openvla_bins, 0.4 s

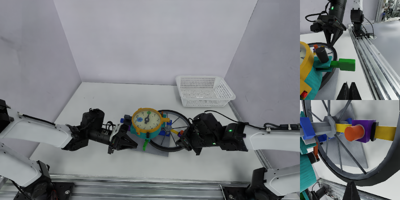R 128 189 641, -58 31 75, 61 78 15, 0. L -64 181 575, 95 31 6, -18 70 -69, 0. Camera 666, 2 -75 -66

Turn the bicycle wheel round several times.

114 134 145 128 128 128 0 128 128 128 128 128 128 0
